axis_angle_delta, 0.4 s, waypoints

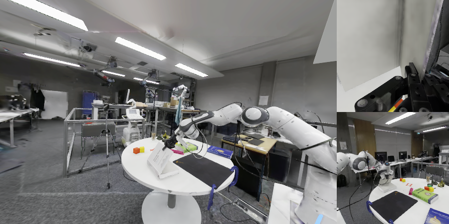R 814 279 167, 36 54 -76, 12 78 61, 4. Camera 149 871 547, 74 -67 -7, -67 -74 8

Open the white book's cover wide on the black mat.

position: 0.7 -0.1 6.8; rotation: -0.99 0.13 -0.10 8.9; gripper: 0.0
